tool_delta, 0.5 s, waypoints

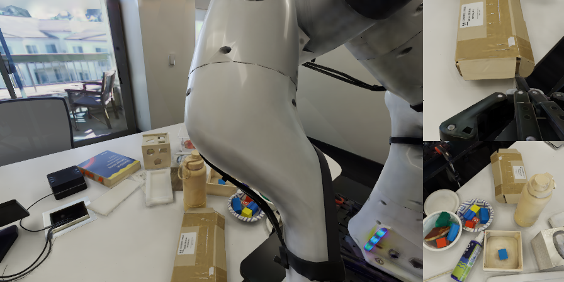R -1 508 217, 5 66 75, 100 1 -8, 0. Camera 631, 1 46 89, 100 -2 0

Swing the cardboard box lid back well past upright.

R494493501502503496501
